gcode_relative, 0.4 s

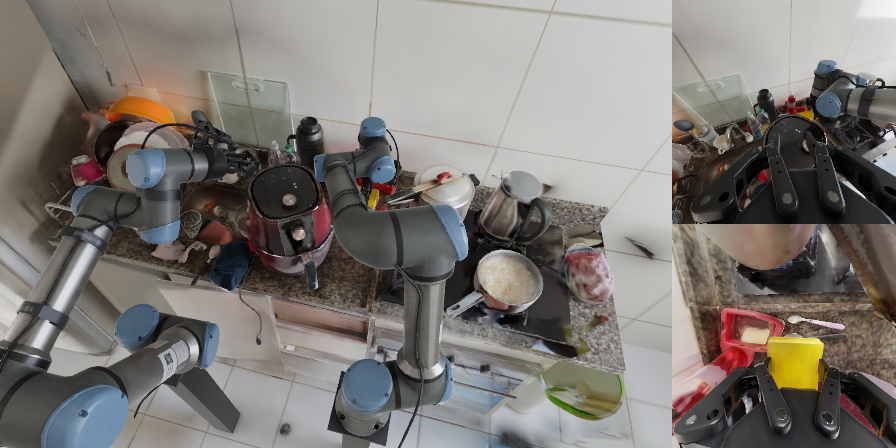R 635 -179 150, 0 0 -100, -100 3 0, 66. L 391 99 484, 76 -31 -57, -37 -93 0, 43. Camera -301 -312 1227, 59 15 -79, 25 -97 0

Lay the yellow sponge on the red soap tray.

T1 G91 G1 X61.9 Y-30.6 Z-51.2 A0.0 B-0.1 C-7.6 S25.2
T2 G91 G1 X0.0 Y0.0 Z0.0 A0.0 B0.0 C0.0 S43.8
